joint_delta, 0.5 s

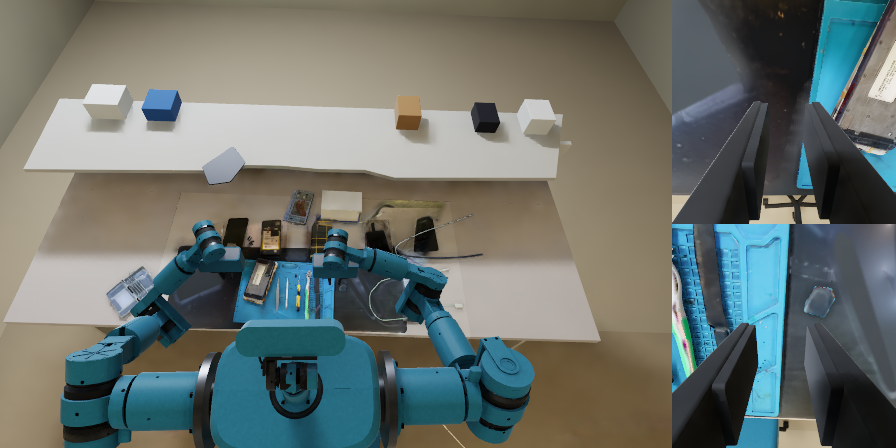R joints 153 -98 20 83 58 -107 -100, 418 -85 84, 1 1 -100, 0 -100 -1, 24. L joints -120 -85 137 -112 -32 125 -62, 440 273 89, 0 -1 -100, 0 -100 1, 18. Camera -117 -45 1299, 53 -3 -85, -2 -100 3

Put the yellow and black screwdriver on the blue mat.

R472562567558479444457499 L500500500500500500500499
